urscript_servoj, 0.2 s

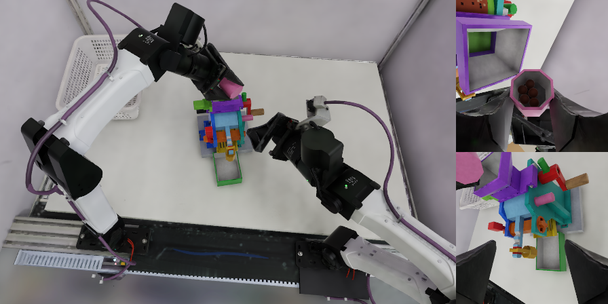R joints 45 50 39 -7 14 44, 248 -88 229, 83 47 -31, 21 -77 -60, 85. L joints -32 101 107 -56 17 -72, 337 2 291, 38 -59 -71, 40 -58 71, 40. Camera -122 -14 829, 46 2 -89, 7 -100 1
servoj([0.7771, 0.8808, 0.6742, -0.1215, 0.2438, 0.7636]) # right
rq_move(0) # right
servoj([-0.5540, 1.7634, 1.8724, -0.9754, 0.3011, -1.2486]) # left
rq_move(136) # left

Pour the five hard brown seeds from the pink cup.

servoj([-0.4761, 1.8062, 1.8448, -0.9730, 0.5608, -1.3293]) # left
rq_move(255) # left
